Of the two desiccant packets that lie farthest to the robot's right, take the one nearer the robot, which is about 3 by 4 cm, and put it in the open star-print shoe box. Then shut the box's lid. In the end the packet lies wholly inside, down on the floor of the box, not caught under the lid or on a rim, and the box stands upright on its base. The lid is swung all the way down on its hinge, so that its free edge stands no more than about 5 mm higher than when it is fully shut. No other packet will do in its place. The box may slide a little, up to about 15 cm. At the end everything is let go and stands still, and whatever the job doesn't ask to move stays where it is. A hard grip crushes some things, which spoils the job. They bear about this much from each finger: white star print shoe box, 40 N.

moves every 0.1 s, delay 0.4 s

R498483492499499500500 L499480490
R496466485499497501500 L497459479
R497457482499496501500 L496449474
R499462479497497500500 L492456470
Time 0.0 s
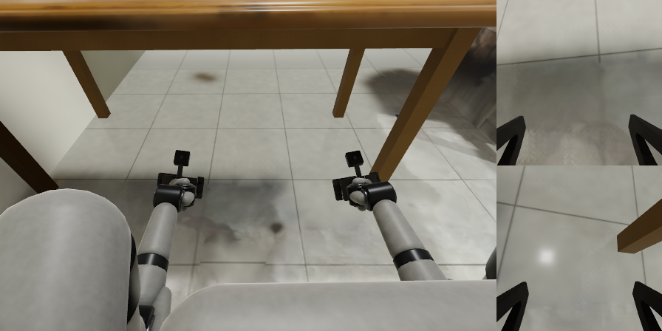C545 R588661381513569572597477504089e578604265 L448658382489565575599517500089e458605263

R499464478497497500500 L493457470
R497462479498496501500 L494455472
R499461479498497501500 L494452474e496501488
R499461479497497500500 L495452475e496500493
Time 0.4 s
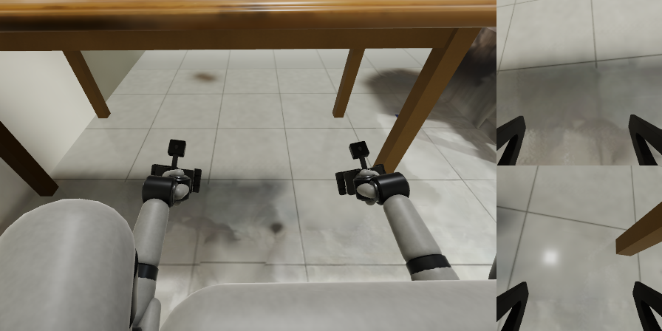C545 R585646376510569572598479507089e582605260 L449641375491565576599516498089e455606257

R496461481497496500500 L497451478
R496459482498496501500 L497450481
R497457485498497501500 L498448486
R497457486498497500500 L491442492499500500500
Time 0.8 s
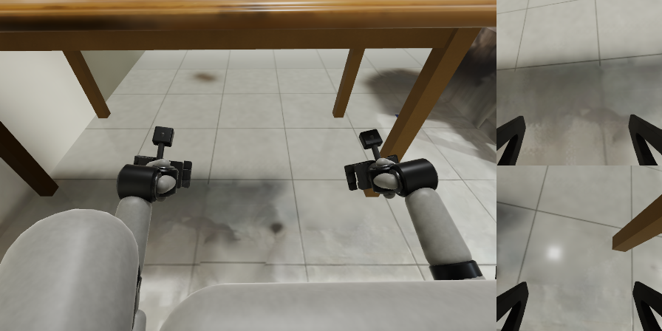C545 R584630368506571570597481512089e587604255 L447621364489565575599517499089e451606251

R498470493 L492460496500499501500
R501483499 L497478499502498502500
R500478495498498501500e509465494 L499473497499499499500
R500482493e511463492 L495476494500498500500
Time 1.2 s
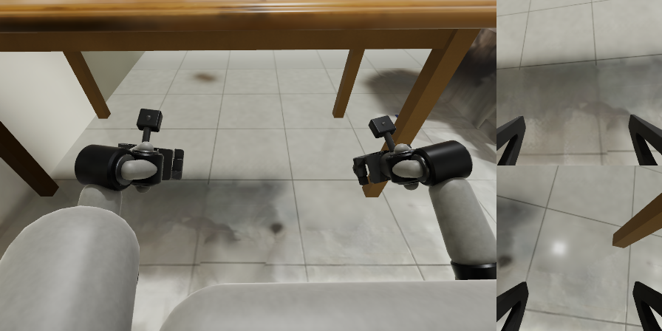C545 R582617360501574567597483517089e591602254 L447605356492567574599514498089e444602251

R501466494499498499500 L493456501501499499500
R501473497 L496469499500499500500
R501486498 L498481496501497502500
R499478496498498501500 L495468500501497501500
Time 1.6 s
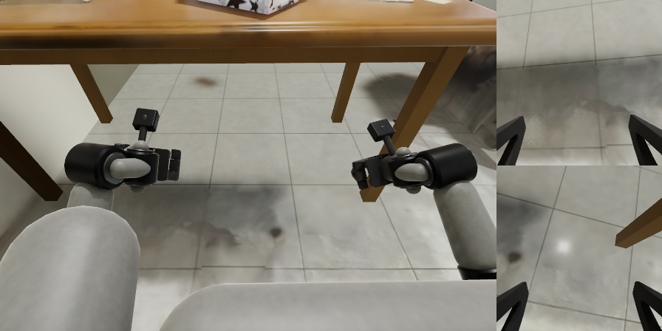C545 R581619358498575566597485520089e592601252 L446605355492567574599513498089e442601250

R500482495497498500500e509462495 L498475495500498500500
R497467496498497501500e512458499 L494457501501498499500
R501474498 L495468500501498500500
R503484499 L497480498502497502500
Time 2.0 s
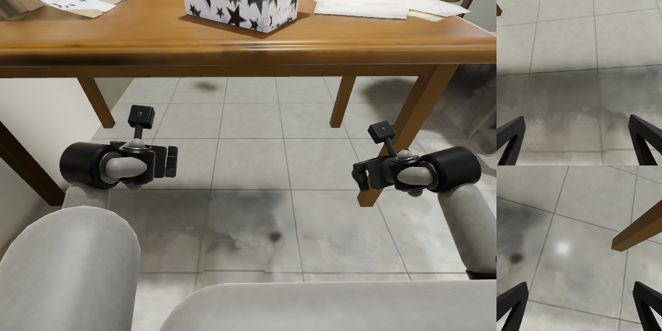C545 R581620357498575567596484521089e595600251 L445605355492567574599513499089e442601250

R502474500499498499492 L496468500501498501500
R500481497498498499492 L498475495499498500500
R498468498498497500495 L494457501501498499500
R498475499 L495467499502497501500
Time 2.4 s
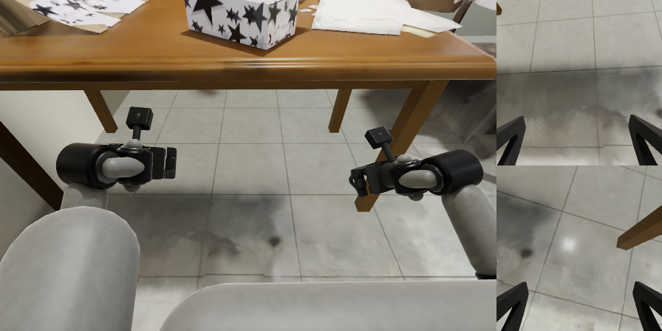C545 R580622356494576565596487525089e598598249 L445604355492566575599511500089e443602250

R498468498498497501500 L495459500500498499500
R499475500e508459500 L497468498501498501500
R498468499498497500500e511457503 L495458501500499499500
R503475500 L495468500501498501500
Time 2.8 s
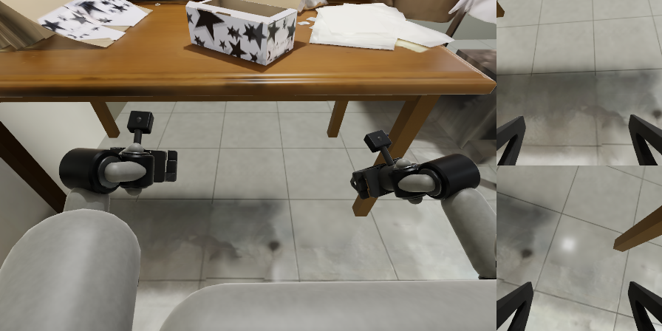C545 R580625355493577564595487527081e599597249 L444606354493567574600510501089e443602249

R501484501 L497481498502497502500
R498475500499498501493 L496469500501498500500
R500480498498499500493 L497475495499498500500
R498468499498497500500 L494456502501498499500
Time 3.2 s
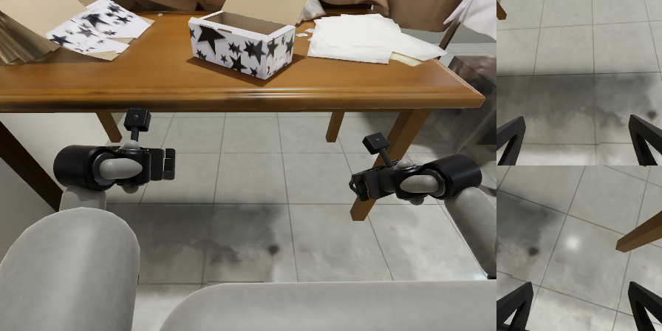C545 R579626355490578562595488530081e602595249 L444605354493568573600508501089e444603249

R500474500 L496467499501497501500
R499465500498497501500 L495458501500498499500
R499475500e507459502 L496467499502497501500
R498467500498497500500e509456504 L495458501501499499500
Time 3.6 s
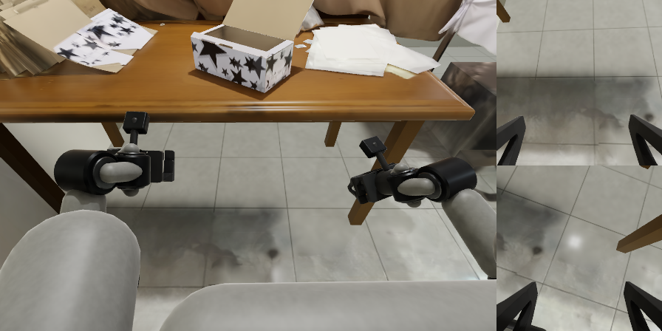C545 R578629355488579561594490532073e603594249 L444606353493567573600507502089e444603248

R502476500 L495468499501498501500
R501484501 L497482497501497502500
R497475500499498501493 L496469500501498500500
R501480498498498500493 L497475495499498500500
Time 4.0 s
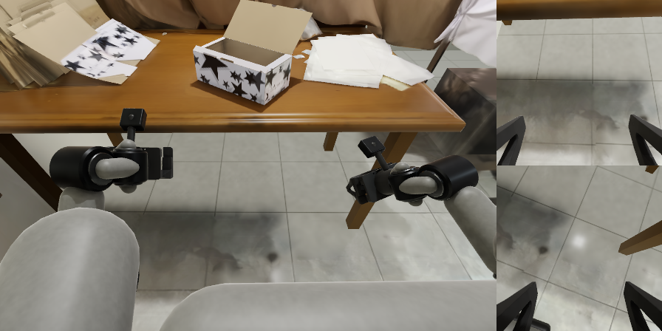C545 R577630354484579559593492536073e605593249 L443604353494567574600506503089e446604250

R498467499498497501500 L494457501500498500500
R500474501 L497468500501498501500
R499466500498497500500 L496457501501499499500
R500476499e506459503 L496468498501497500500
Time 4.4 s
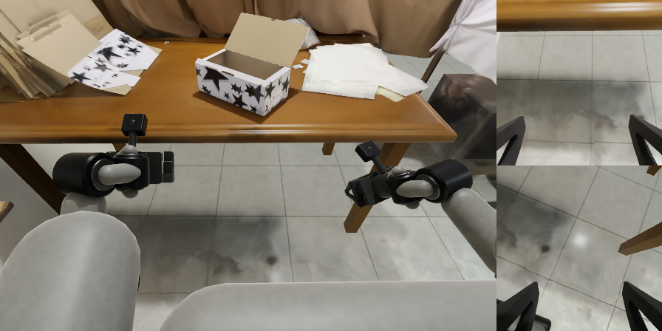C545 R576633354483580557592493538069e606591250 L443606352493568573600505504089e446604248

R499466500499497500500e508456505 L494460500500498499500
R500476500 L498468499501498501500
R500467500498497500493 L495458500500499499500
R500475500498498500493 L495468500501497500500
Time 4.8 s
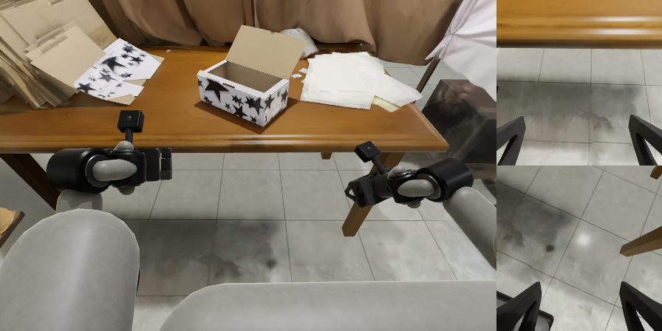C545 R576633354480581555591494541066e608589250 L442605352494568573600504505089e446604249

R501484501 L497480499502497502500
R499477499499498500500 L497469500501498500500
R499480497 L496476495499498501500
R497466499498497501500 L494457501500498499500
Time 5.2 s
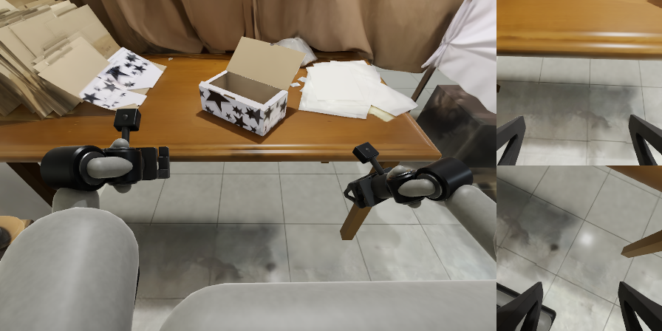C545 R575634354478581553590496544061e610587251 L442603352494568573600502506089e447604250

R499473501 L497468499501498501500
R500465501498497500500 L495458501500498499500
R500477499 L496468499501497501500
R499467499498497500493 L496459500500498499500
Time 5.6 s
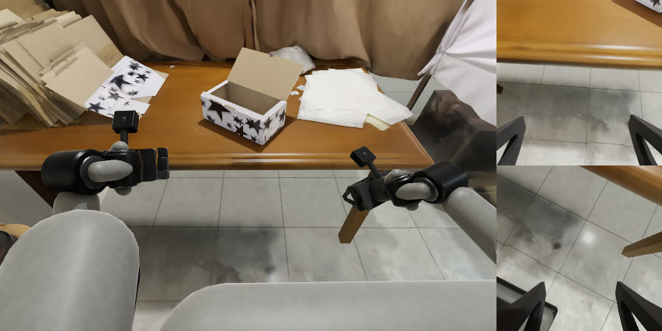C545 R574638353476582552589497546059e610586252 L441605352494568573600501507089e448605249

R499476499499498500493e504461503 L496467499502498501500
R499467500499497500500e506457504 L495458500500499499500
R500476499 L497468498501497501500
R502484501 L498481499501497501500
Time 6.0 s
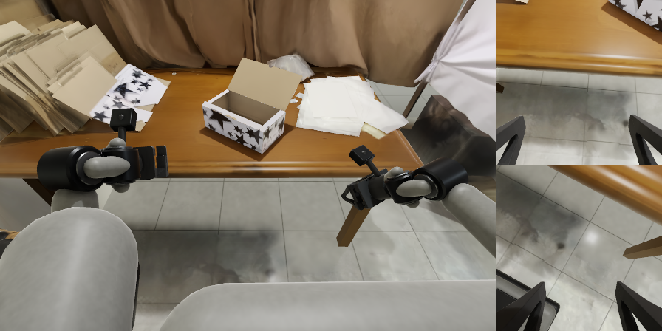C545 R573638354473583549587499549058e611585253 L441604352494568573600499508089e450605251

R501495500 L498491499502498502500
R501497498e500497500 L497498496e499496499
R499496500e501504500 L496497498e501504508
Re502507500 L497498500e502508511
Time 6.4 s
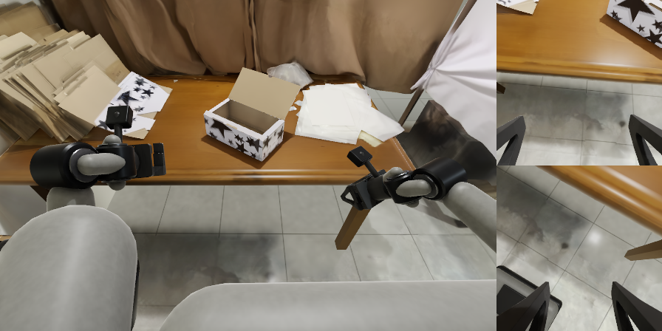C545 R572639354471583548586500551052e612583254 L440602352495567574600498509089e450606252

Re502508500 L497499500e503509511
Re502508501 L497500500e503510511
Re502508501 L498500500e503510511
Re502508501 Le503510511
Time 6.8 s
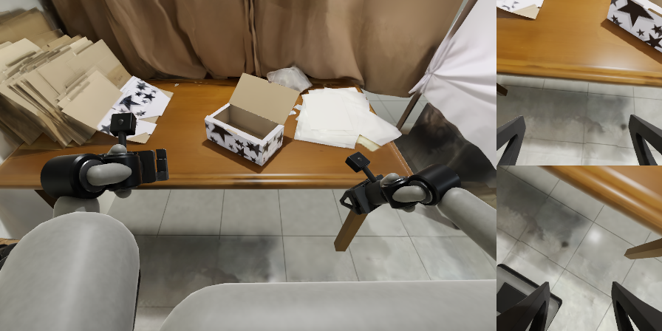C545 R572643353471584547586500551052e612583254 L441606352493567574600499510089e449606248

Re502508500 Le503510511
Re502508500 Le503510511
Re502508500 Le503510511
B505501500
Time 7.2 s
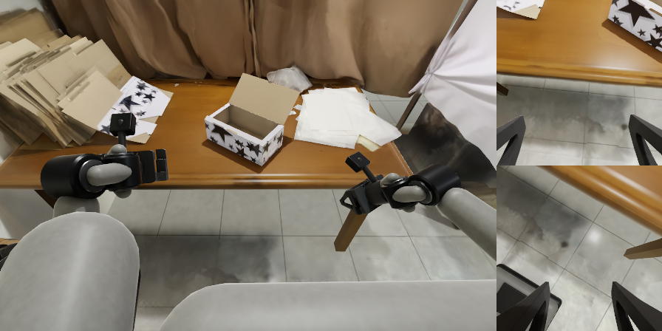C545 R573643353472583547586500552052e612583255 L440606351493567574599500510089e449606248

B510502499
B515502498
B518503497
B519503497
B519503498
B519503498
B519504498
B519504497
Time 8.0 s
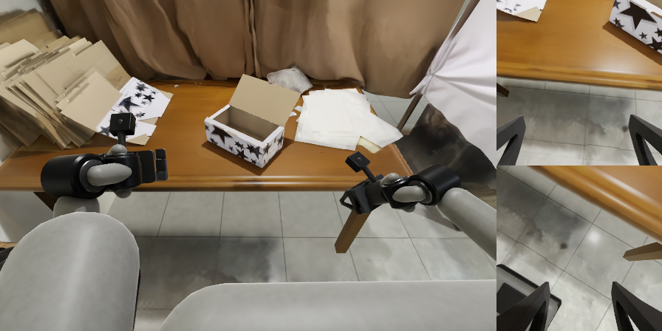C545 R573643353472583547586500552052e612583254 L440606352492566574599500510089e449606248

B519504497
B519504497
B519503497
B519503497
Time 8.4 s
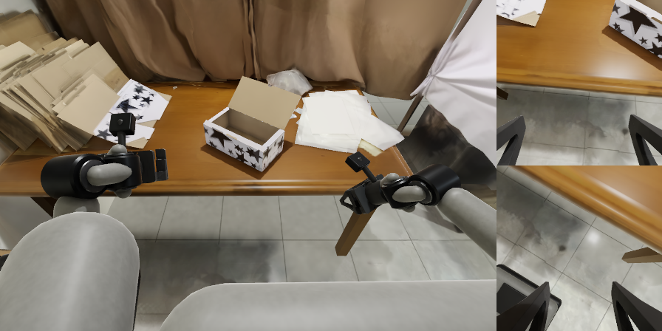C545 R573643353472583547586500552052e612583254 L440606352492566574599500510089e449606248

B519503497
B519504497
B519504497
B519504497
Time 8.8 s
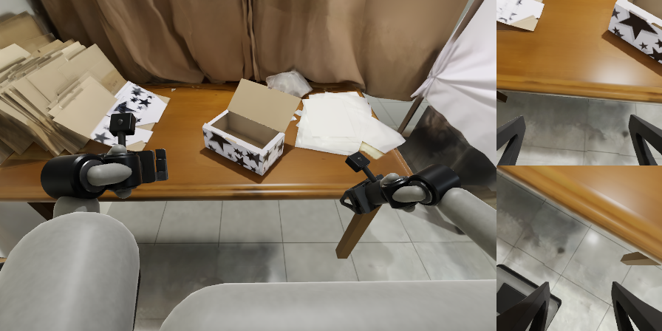C545 R573643353472583547586500552052e612583254 L440606352492566574599500510089e449606248

B519504497
B519503497
B519503498
B519503498
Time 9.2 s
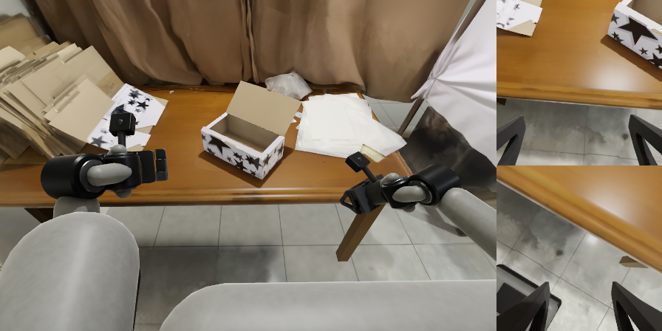C545 R573643353472583547586500552052e612583254 L440606352492566574599500510089e449606248

B519504497
B519504497
B519504497
B519504497
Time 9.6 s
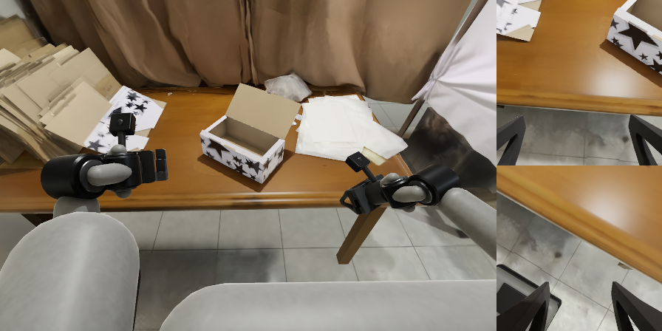C545 R573643353472583547586500552052e612583254 L440606352492566574599500510089e449606248

B519503497
B519503497
B519503497
B519504497
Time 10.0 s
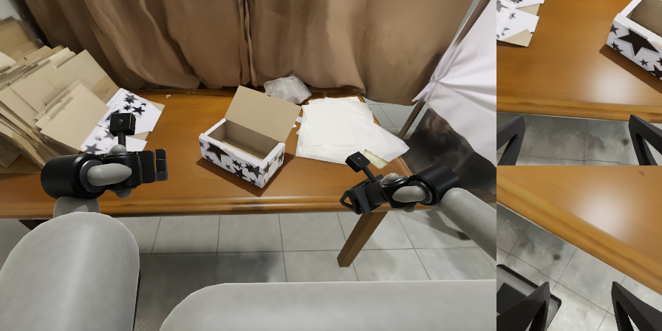C545 R573643353472583547586500552052e612583254 L440606352492566574599500510089e449606248

B519504498
B519504498
B519504497
B519503497
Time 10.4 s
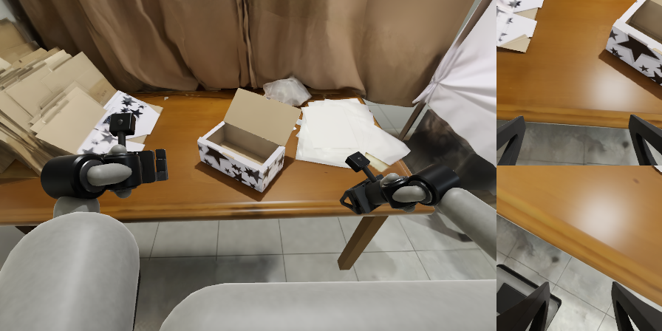C545 R573643353472583547586500552052e612583254 L440606352492567574599500510089e449606248

B519503497
B519503497
B519504497
B519504497
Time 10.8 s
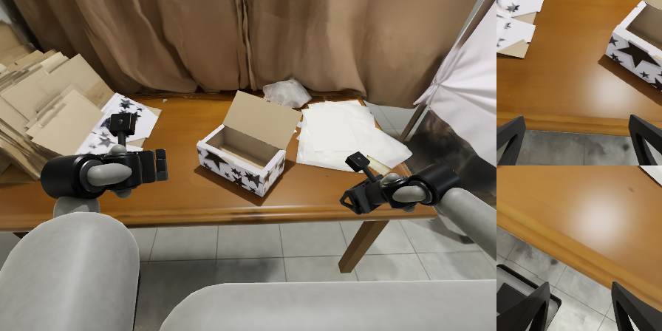C545 R573643353472583547586500552052e612583254 L440606352492567574599500510089e449606248

B519504498
B519504498
B519503497
B519503497
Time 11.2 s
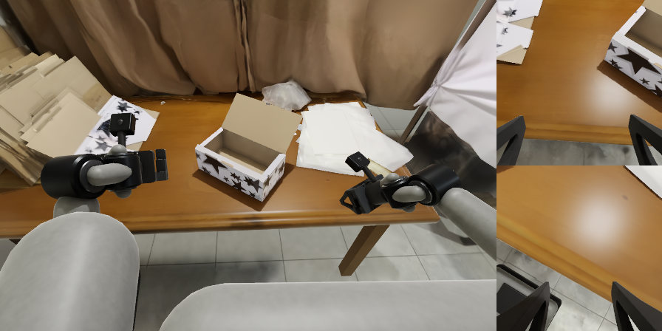C545 R573643353472583547586500552052e612583254 L440606351492567574599500510089e449606248

B519503497
B519504497
B519504497
B519504497
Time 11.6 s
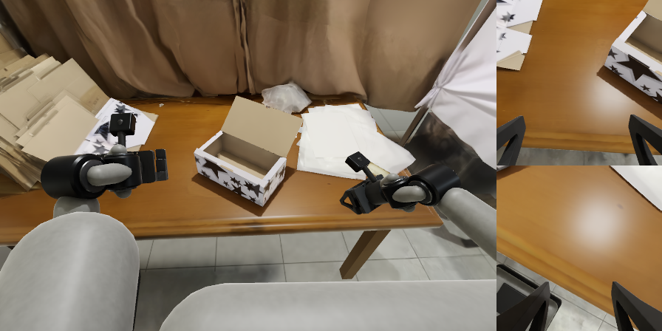C545 R573643353472583547586500552052e612583254 L440606352492567574599500510089e449606248

B519504498
B519504498
B519503497
B519503497
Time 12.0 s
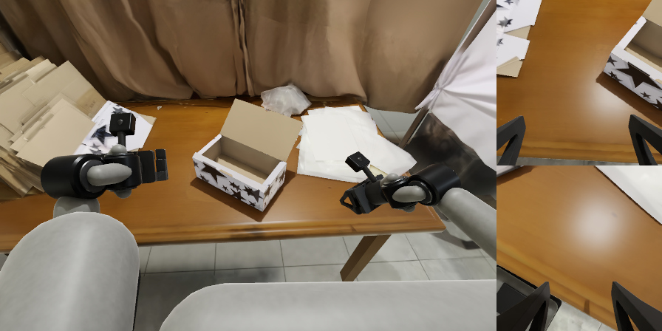C545 R573643353472583547586500552052e612583254 L440606351492567574599500510089e449606248

B519503497
B519504497
B519504497
B519504497
